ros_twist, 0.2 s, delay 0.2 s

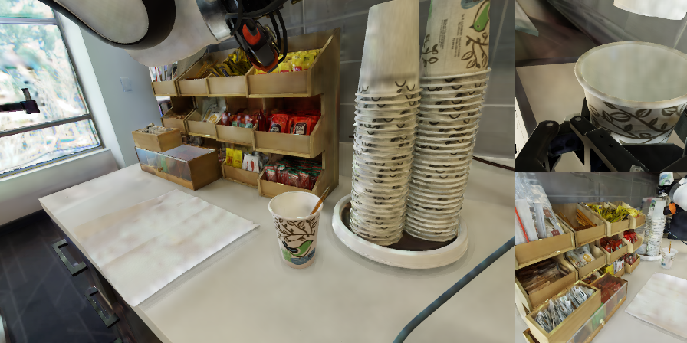R 616 -350 466, 56 -79 25, 83 52 -22, 73. Camera 213 -511 335, 66 64 -39, 66 -74 -11

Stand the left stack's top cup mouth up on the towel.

twist: {linear: {x: -0.038, y: 0.061, z: -0.063}, angular: {x: -0.40, y: 0.61, z: 0.00}}
gripper: {position: 0.074}
